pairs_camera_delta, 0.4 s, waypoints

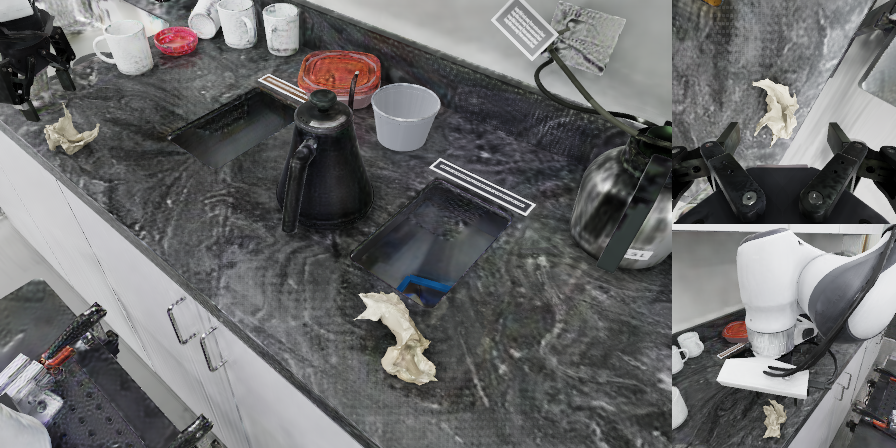R -466 -195 834, 2 70 72, -26 69 -67, 88. Camera 557, 0 -70 -72

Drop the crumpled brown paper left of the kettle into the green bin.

position x=-6 y=-5 z=+6 rotation rx=+0.3 ry=-0.9 rz=+0.6 grip=+1
